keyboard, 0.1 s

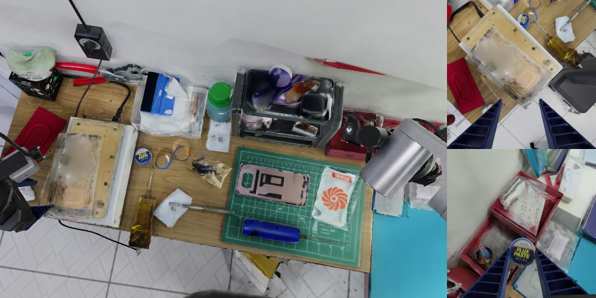R 427 883 233, 56 79 26, 43 -1 -90, 38. L -347 788 133, 34 91 26, 61 0 -79, 57. Camera 961, 0 96 27, 100 0 0

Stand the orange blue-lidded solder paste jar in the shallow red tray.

R> f1 w2 x7
